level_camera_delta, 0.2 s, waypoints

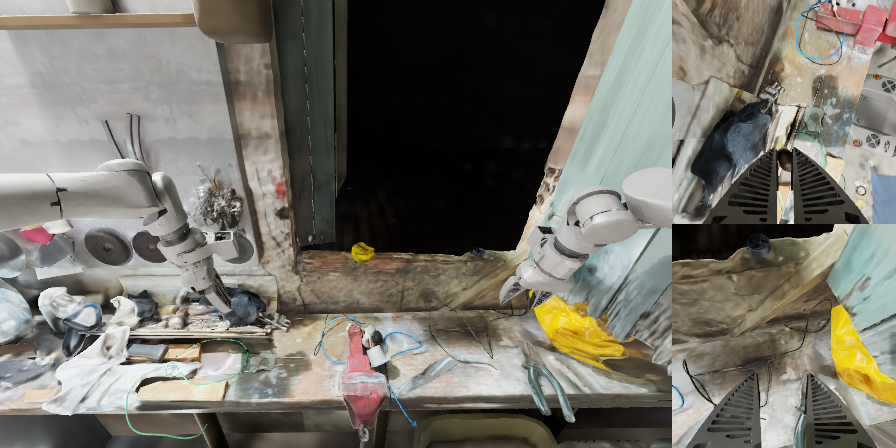R 473 531 529, 6 94 33, 98 1 -21, 63. L -290 515 512, 15 98 16, 34 10 -94, 18. Base. Camera 700, -1 48 88, 100 1 0

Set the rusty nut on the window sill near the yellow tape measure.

R509532469493501501503 L541487535509478491494 B500500500
